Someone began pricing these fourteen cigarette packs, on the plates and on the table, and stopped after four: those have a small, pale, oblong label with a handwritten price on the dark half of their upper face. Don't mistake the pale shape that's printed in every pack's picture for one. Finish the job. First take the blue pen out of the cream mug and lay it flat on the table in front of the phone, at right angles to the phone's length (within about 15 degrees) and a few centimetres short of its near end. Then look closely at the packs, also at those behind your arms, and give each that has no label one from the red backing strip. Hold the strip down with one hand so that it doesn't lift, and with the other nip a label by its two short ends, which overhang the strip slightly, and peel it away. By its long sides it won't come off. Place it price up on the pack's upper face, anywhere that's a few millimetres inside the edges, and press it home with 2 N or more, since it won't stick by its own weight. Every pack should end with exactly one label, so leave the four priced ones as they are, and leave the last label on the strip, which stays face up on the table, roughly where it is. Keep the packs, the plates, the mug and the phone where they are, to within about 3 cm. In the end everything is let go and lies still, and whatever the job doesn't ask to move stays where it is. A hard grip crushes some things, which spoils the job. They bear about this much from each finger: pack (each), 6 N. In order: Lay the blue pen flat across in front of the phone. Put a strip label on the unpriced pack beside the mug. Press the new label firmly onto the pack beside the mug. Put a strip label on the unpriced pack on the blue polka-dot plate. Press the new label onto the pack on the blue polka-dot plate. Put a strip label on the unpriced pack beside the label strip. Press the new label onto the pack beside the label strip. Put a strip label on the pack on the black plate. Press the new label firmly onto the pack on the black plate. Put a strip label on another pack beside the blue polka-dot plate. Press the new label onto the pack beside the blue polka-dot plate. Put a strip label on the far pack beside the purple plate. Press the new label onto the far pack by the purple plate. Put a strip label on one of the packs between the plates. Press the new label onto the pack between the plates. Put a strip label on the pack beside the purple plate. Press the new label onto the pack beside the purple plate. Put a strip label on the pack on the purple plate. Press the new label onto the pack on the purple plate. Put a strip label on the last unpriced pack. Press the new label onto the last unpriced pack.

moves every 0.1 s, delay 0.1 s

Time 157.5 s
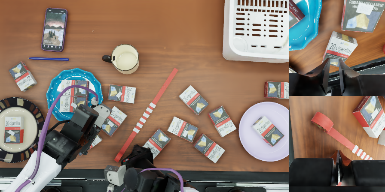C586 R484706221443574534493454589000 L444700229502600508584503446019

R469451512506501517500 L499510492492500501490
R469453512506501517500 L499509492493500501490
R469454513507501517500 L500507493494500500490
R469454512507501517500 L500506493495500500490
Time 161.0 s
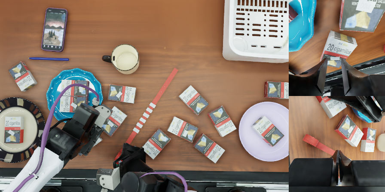C586 R476694224432563538501449586000 L444701227502600504584500446030

L502496502
L501496502
L501496502
L501497502
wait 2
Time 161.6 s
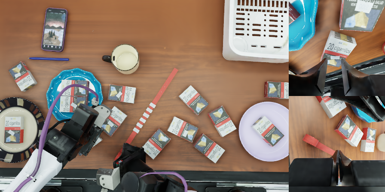C586 R476694224432563538501449586000 L444700228503600506584500446030

hold
L502500501501500499470
L503500502502500499470
L502503501500500500480
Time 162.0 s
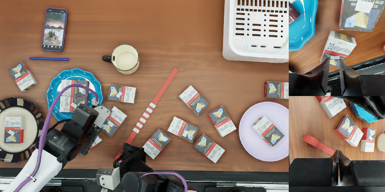C586 R476694224432563538501449586000 L444700228503600505584500446000

L501505499
L500508497497500501500
L499510496496500502500
L497513494495500503500
L497513494495500503500
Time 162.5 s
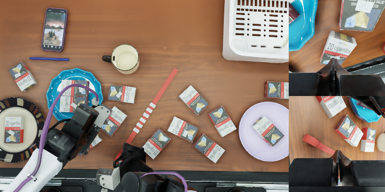C586 R476694224432563538501449586000 L444701227502600504584500446000

L498511495496500502500
L498509496497500502500
L499508496497500502500
L499507496
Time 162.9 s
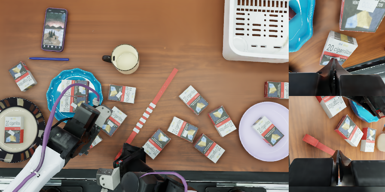C586 R476694224432563538501449586000 L444702227501600502584500446000

L499507497
L500506498
L500505498
L500504498
